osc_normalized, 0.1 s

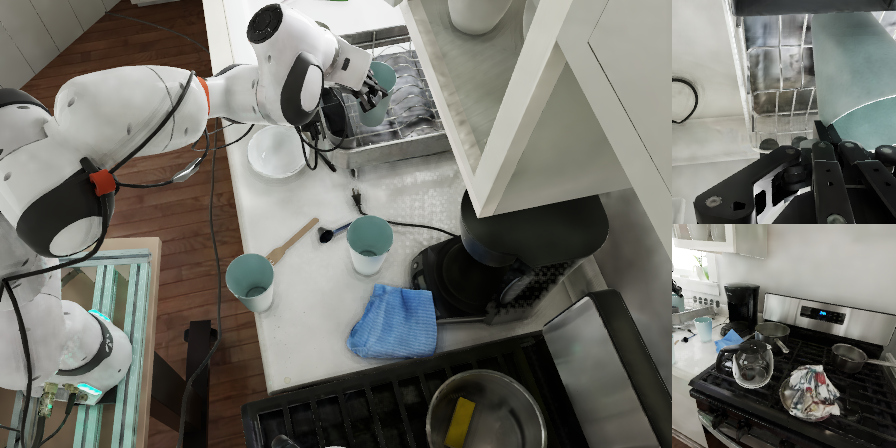R 605 415 212, 58 22 -78, -21 97 12, 2. Camera 473 -337 1136, 3 45 -89, 100 -6 0

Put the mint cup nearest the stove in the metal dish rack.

[0.000, 0.000, 0.000, -0.001, 0.002, -0.005, 1.00]
